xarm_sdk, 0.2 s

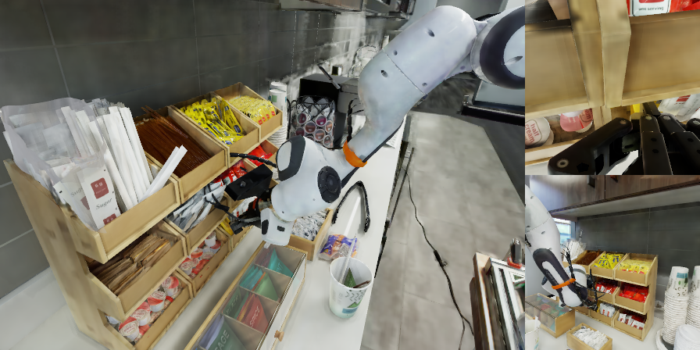R 731 87 66, 74 -10 -66, -13 -99 0, 0. Camera 362 608 571, 42 -77 -48, -87 -49 3
arm.set_servo_cartesian([730.7, 87.0, 65.7, 179.8, -48.6, -7.5])
arm.set_gripper_position(2)

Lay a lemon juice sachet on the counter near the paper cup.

arm.set_servo_cartesian([732.9, 88.4, 64.3, 179.9, -48.6, -7.3])
arm.set_gripper_position(3)
